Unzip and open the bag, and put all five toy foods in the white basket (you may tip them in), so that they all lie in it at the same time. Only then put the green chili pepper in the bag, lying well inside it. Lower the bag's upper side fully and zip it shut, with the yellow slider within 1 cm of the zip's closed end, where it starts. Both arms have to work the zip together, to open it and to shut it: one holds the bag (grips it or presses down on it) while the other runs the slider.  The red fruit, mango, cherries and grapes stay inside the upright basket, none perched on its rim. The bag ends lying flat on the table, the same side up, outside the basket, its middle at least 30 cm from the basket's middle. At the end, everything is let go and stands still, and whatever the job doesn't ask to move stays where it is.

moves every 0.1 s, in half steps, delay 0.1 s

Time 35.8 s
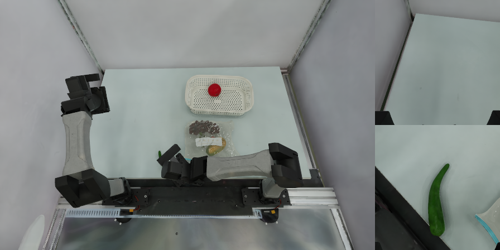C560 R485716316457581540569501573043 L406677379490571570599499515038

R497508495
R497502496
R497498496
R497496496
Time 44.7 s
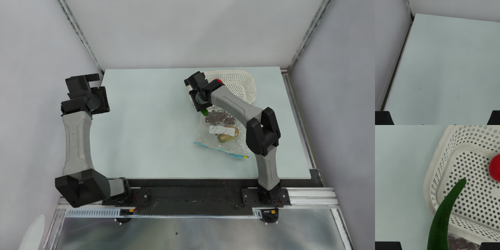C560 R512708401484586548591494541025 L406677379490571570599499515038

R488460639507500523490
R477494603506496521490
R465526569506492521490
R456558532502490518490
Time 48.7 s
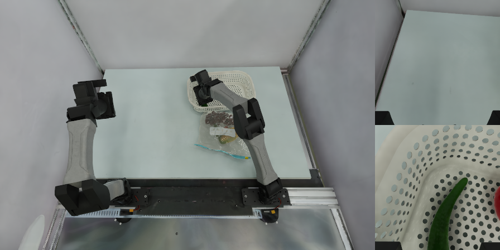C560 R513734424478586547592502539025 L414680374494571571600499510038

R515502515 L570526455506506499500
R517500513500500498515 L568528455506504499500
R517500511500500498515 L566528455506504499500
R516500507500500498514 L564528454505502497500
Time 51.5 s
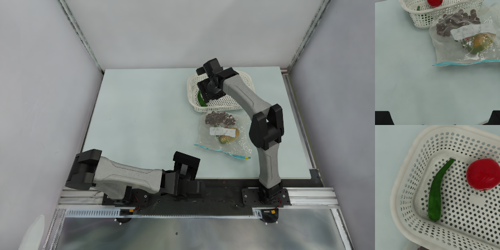C560 R523705405478588542590501544059 L497710323523556579595505469038

R546474425498494498506 L577506459506508489500
R539470441 L561506469504506491500
R536474447500496500508 L551502473505504493500
R532478450500498500509 L548498476503504493500
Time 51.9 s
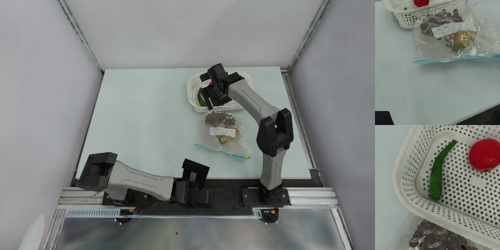C560 R527704396478590538588501547067 L506713318528554579594504465038

R533482452498498500506 L548500474502504491500
R529482455500498500500 L542500477502504491500
R527480464 L537498480503502493500
R526482466502500500500 L533496483503502493500
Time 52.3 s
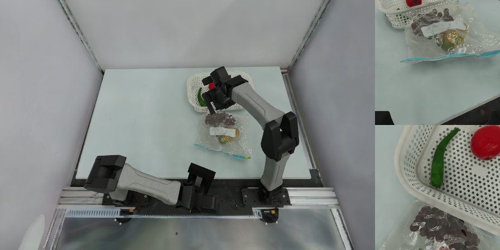C560 R531704390479591535588502548075 L511714315530553579593504463038

R522482471 L531496483503502493500
R522482471500500500500 L527498484501502494500
R522482471 L529498484501502494500
R520482471 L529496484501502494500
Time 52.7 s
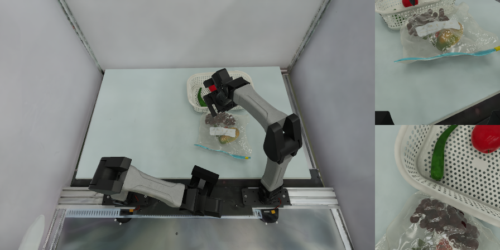C560 R532704387480592533587502549075 L514715314530552580592504462038

R519482475 L525496484500502492500
R517482482 L520494488500502492500
R514482487 L516494490501502494500
R514484487 L512494491
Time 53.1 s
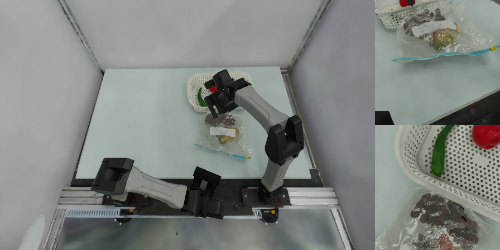C560 R533704385480592533587502549075 L516715313531552579592503461038

R514484487 L512496491
R514484487 L512496491
R509482494 L511496494
R506488499 L507496496
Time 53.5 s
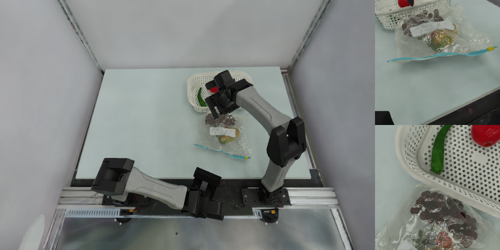C560 R534703384479592534587502549075 L516715312532551579592503461038

R502498500 L504498499
hold
hold
hold
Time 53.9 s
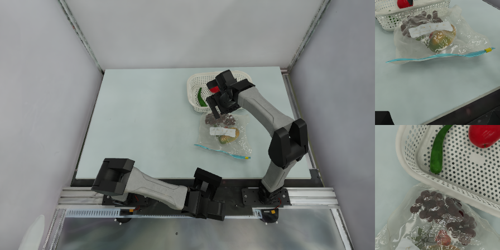C560 R535702384479591535587502548075 L517714312533551580592502461038

hold
R498524500500498500500
R498548498
R500554492
R502546489
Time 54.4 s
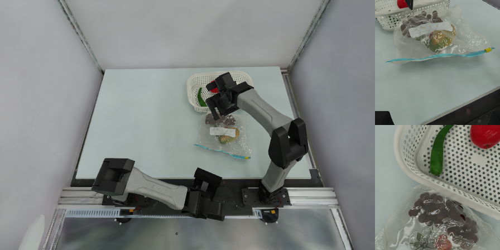C560 R535708384479591535587502549075 L517714312533551580592502461038

R499532496
R499526496
R499524496
R499524496
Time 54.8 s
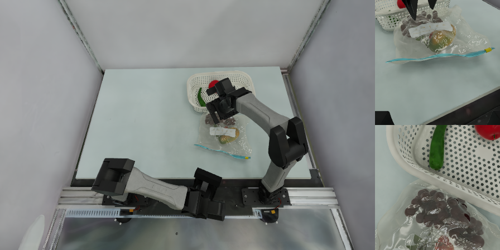C560 R535713383479591535587502549075 L517714312533551580592502461038

R499520496
R499520496
R491520488
R484520481
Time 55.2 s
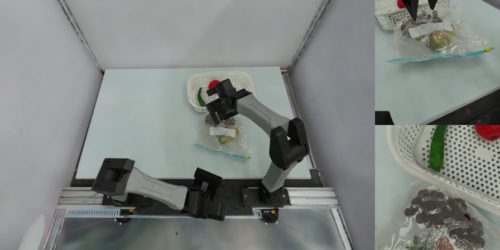C560 R535713383478590537587501549075 L517714312533551580592502461038

R476520474495502497500
R469518468493502497500
R453518461492506500500
R439516454490506502500
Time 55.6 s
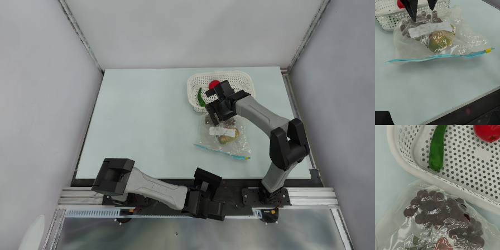C560 R533713383480590539587498548075 L517714312533551580592502461038

R429516452490508502500
R425516456492512502500
R423516465492514502500
R420514472492516500500
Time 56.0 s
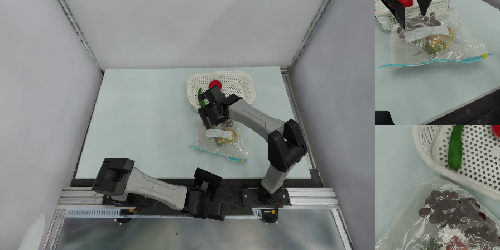C560 R523713376480590539588499547075 L517714312533551580592502461038

R418514480492516500500
R419512484494514501500
R434512489496512503500
R445510493496512501500
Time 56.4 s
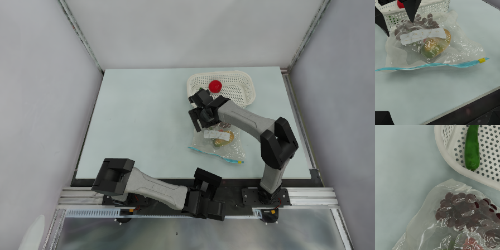C560 R514714374481591537590500544075 L517714312533551580592502461038

R453506500498512500500
R454504504500510500500
R459504500502508498500
R465506499499508496500
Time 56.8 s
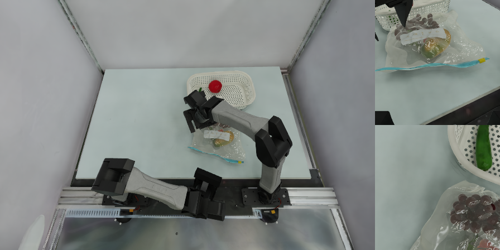C560 R508714373481591537592503540075 L517714312533551580592502461038

R468506503501508496500
R466508505501506496500
R466508503501506496500
R470508502502506498500
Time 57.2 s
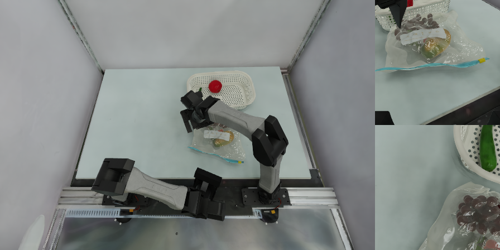C560 R505714373482591537592502539075 L517714312533551580592502461038

R476508501
R480508502
R482508504
R482506504
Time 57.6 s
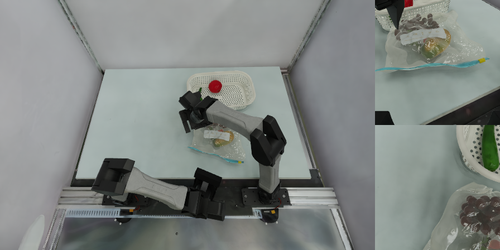C560 R504714372482591537593503537075 L517714312533551580592502461038

R482506504
R482506504
R486508501
R494506501
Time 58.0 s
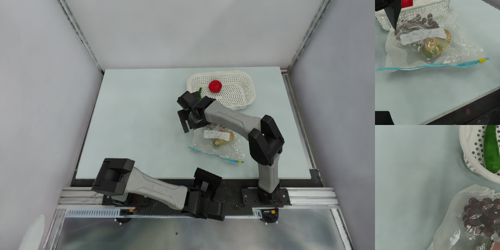C560 R502715372483591538593502537075 L517714312533551580592502461038

hold
hold
hold
hold
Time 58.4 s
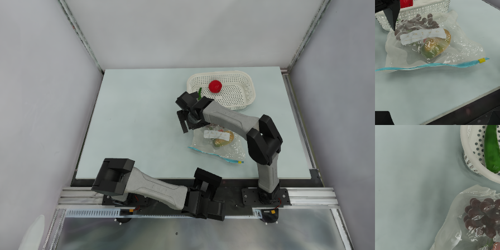C560 R502715373484591538593501536075 L517714312533551580592502461038

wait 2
R502470500
R502440500
R522430506503488504500
R543440509506476509500
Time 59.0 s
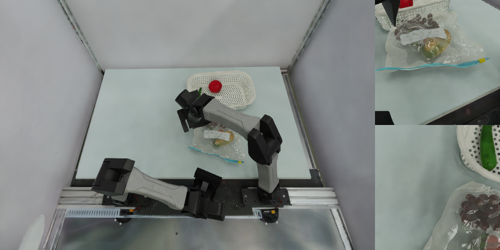C560 R502709372485592537593500537075 L517714312533551580592502461038

R595464503506456509500
R635472502509442512500
R655482500508432511494
R652492495508422511494
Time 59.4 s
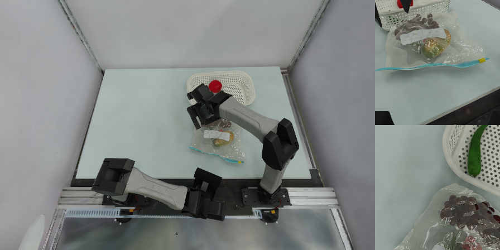C560 R517706374477590537587502550072 L517714312533551580592502461038

R643502488511416512500
R636504488511412514500
R631502489513410516496
R629500489516408517500
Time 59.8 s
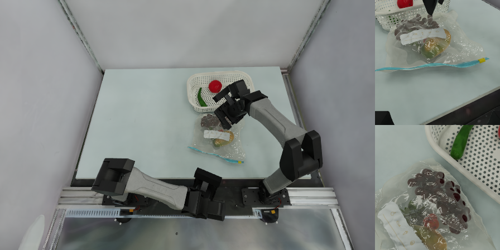C560 R547706374462589525564507576067 L517714312533551580592502461038

R611510491520412518500
R594520499525414519500
R550546504522434516500
R518568508519454512500
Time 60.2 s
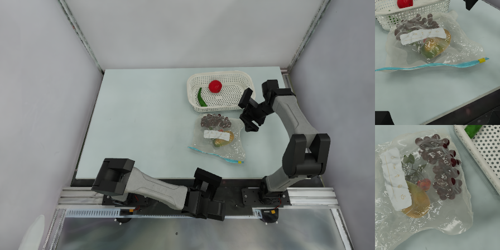C560 R567710373449585512535508593063 L517714312533551580592502461038

R491570504514472509500
R478570492504484509500
R470554492501492506500
R460540492499494506500
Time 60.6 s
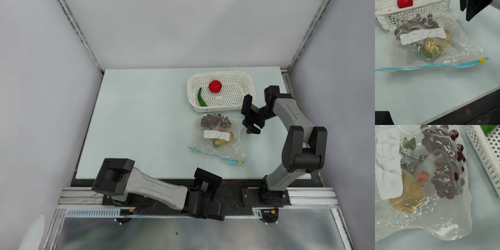C560 R566719376446583513526502597063 L517714312533551580592502461038

R452526484497496505500
R452522477495502505500
R449520464491506504500
R445516454491508504500
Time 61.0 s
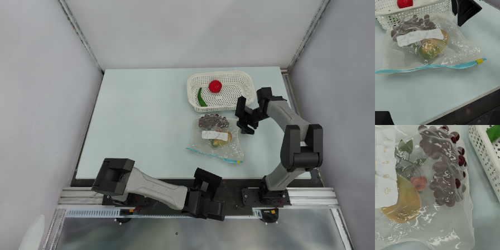C560 R560721377446583513523500597063 L517714312533551580592502461038

R440508449495510503500
R438500450496512503500
R434498449496514503500
R434500450496516503500
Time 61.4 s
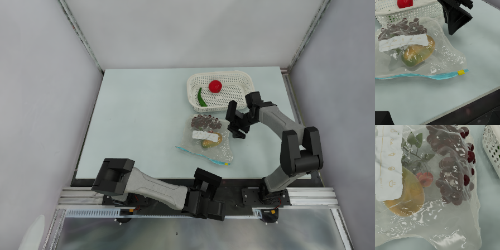C560 R549723372446583513525501597063 L517714312533551580592502461038

R441502453495518503500
R445502454494518501500
R453502461496516501500
R455502462496514501500
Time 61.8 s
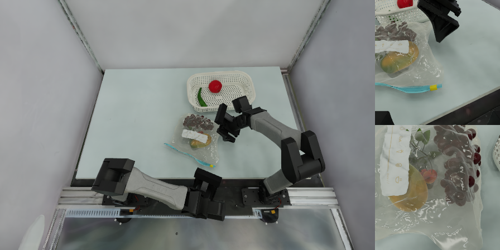C560 R537723367446583516531502595063 L517714312533551580592502461038

R475502470496512501500
R493502477498510502500
R505502485498506502500
R507502486
